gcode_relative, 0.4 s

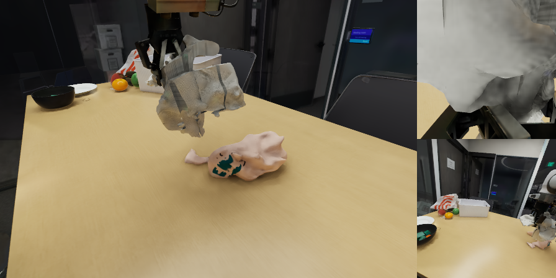R 577 101 207, 1 1 -100, -94 34 -1, 55. Camera 163 -325 344, 70 54 -46, 59 -81 -3

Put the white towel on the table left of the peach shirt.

G91 G1 X0.0 Y0.0 Z0.0 A0.4 B0.1 C-0.3 S15.7
